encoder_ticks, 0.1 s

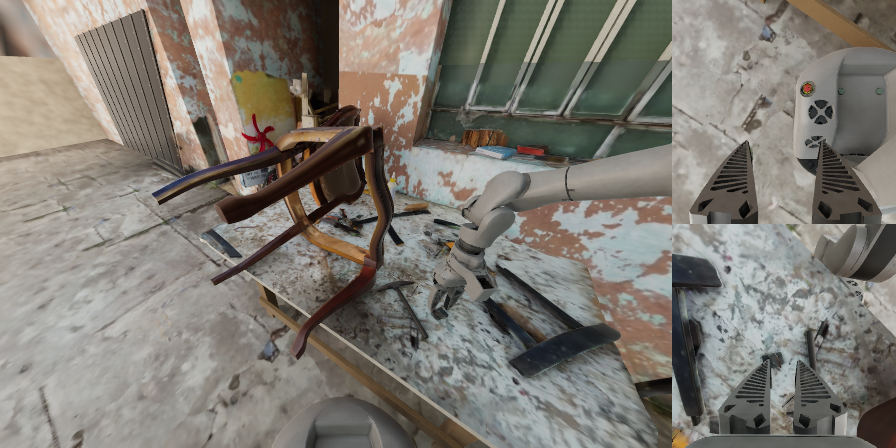R joints 63 -57 -142 -97 -40 52 29, 426 -302 61, -4 6 -100, -14 99 6, 46. L joints 111 8 -11 -115 -4 49 -11, -2 331 -242, 9 0 -100, 0 -100 0, 119. Base. Camera 53 25 653, 81 0 -58, -1 -100 0
2766,1404,432,948,1593,2641,2373,46,3310,2136,1920,743,2008,2610,1925,119,0,0,2048

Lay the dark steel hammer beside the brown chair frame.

2765,1404,432,949,1593,2641,2373,48,3310,2136,1920,743,2008,2610,1925,119,6,2,2061
